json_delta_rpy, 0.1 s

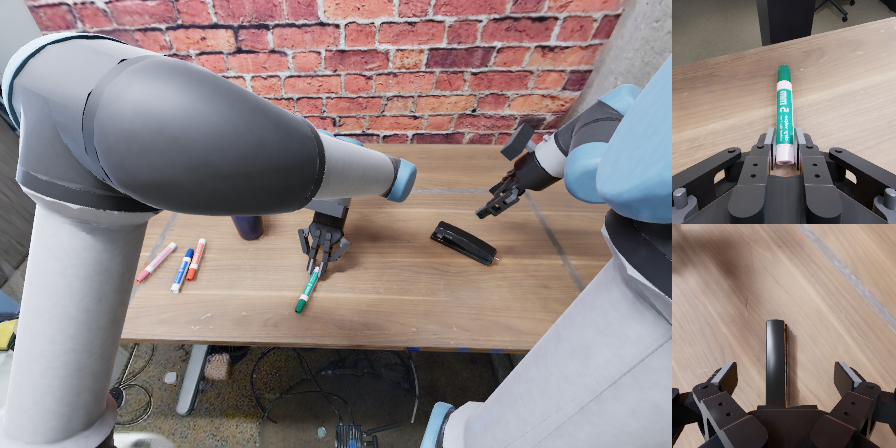R 558 -301 155, 25 35 -90, 81 -59 0, 85. L 468 80 27, -67 25 -70, 35 94 0, 16. Camera 39 24 639, 68 2 -73, 2 -100 -1

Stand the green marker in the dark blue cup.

{"left": {"position": {"x": 0.1, "y": 0.6, "z": 7.8}, "rotation": {"roll": -0.6, "pitch": -1.1, "yaw": 0.0}, "grip": 0.00}}
